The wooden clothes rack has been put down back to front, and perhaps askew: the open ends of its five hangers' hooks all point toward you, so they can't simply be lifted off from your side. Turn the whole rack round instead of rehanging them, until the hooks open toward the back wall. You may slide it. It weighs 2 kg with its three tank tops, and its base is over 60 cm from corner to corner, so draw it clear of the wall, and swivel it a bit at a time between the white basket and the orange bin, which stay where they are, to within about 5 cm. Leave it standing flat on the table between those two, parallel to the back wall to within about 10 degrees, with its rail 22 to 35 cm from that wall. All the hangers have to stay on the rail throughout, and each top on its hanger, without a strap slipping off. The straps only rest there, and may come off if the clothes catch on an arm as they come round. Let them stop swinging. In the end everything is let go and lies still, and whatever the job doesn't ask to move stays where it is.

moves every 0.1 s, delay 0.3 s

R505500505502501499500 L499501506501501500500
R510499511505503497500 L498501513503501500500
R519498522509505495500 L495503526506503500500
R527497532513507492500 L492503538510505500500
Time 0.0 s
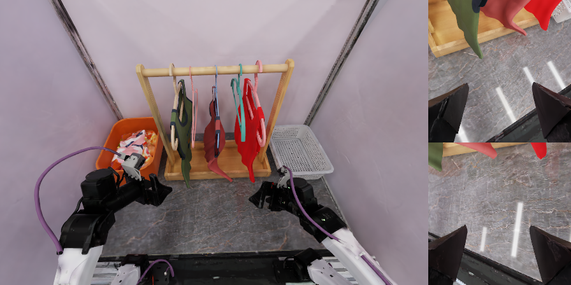C548 R543669327452558566585551516086 L453637325550543575587471460085

R533495541517508490500 L489501549513506499500
R535492547519508489500 L490499554516508499500
R536489551520507488493 L490495557518510499500
R537487554521507488493 L488495559520511498500
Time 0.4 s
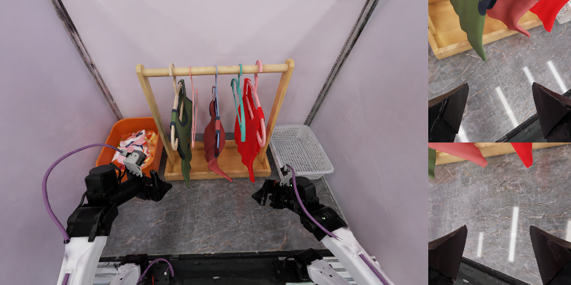C548 R548670332458557571587547514086 L451641332550544575586470460085

R536485557522506487486 L486492560522512498500
R535484558523506487490 L485493561524512498500
R531481560524506487486 L485494561524513499500
R528477562525505487489 L485493560525513499500
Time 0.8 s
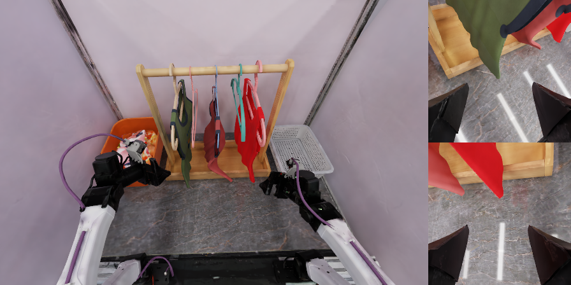C548 R559671345470552580592537510080 L447646349555538575584470454085

R523475563525505487486 L484491558525513499494
R520473563526505487488 L483486557526512500494
R516468562527506487490 L483479554528512501500
R513461561529506487495 L484477551528511501500
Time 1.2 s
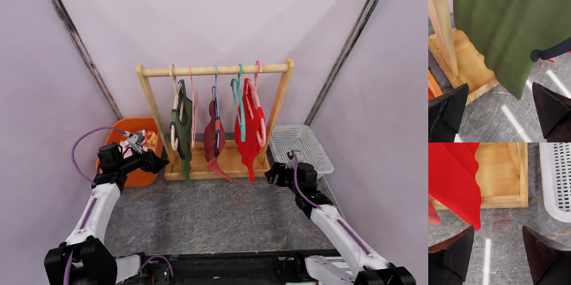C548 R566673361480544587596526510064 L441652367562527573578471444085

R508455559530507488500 L485478545527511501500
R504451557530506488500 L485481541525511502500
R501452547527505490500 L487482531522509502500
R501454539524505491500 L489481523519508502500
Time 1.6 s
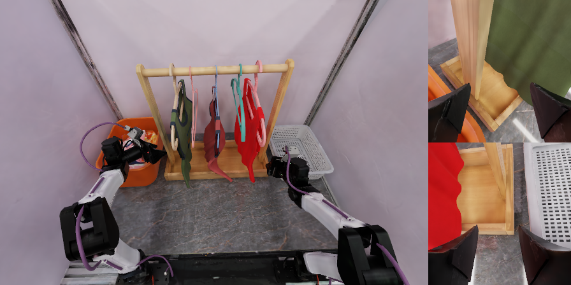C548 R570676376488535593599514508055 L436656384569514571572480434080

R502458526519504494500 L493480512514505502500
R502461518516503496500 L494480506511503502500
R502466512513502498500 L495482502508502501500
R502470510511501499500 L495485501506501501500
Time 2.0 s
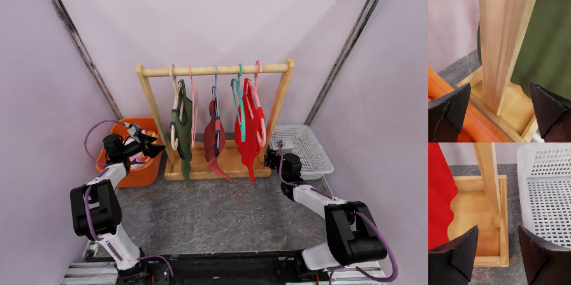C548 R569673387493521597600504506055 L433657394574504567567491426080

R501473509509501499500 L494487501504501501500
R500475508508501499500 L494488501504500501500
R500478507507501499500 L494490502503500500500
R500485504505500499500 L496494501
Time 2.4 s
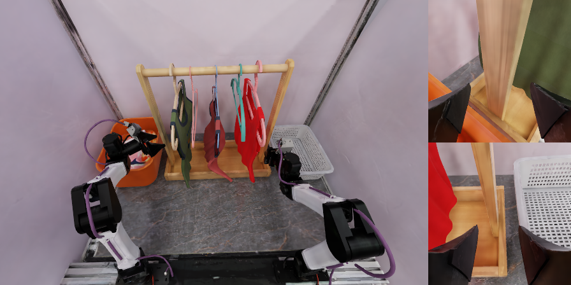C548 R570670389495516599600502505055 L433655395576502565565496424080

R499494502 L499497500
R500499500
hold
hold
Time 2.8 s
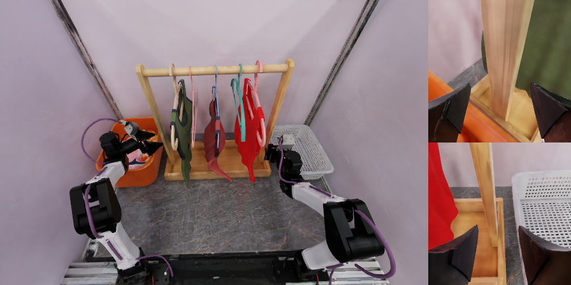C548 R570664391496510599600501504055 L432652395576500565565498424080

hold
L500502501
hold
hold
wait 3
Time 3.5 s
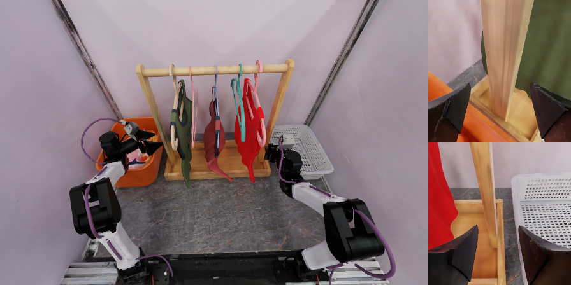C548 R570664391496509600600500504055 L432652395576500565565498424080

hold
R497500507 L506498505500503501500
R495498514 L513497510500506501500
R494498523 L521497515500510501500
R494501525 L526501513498513500500
R494505522497500500500 L530505510497514500500
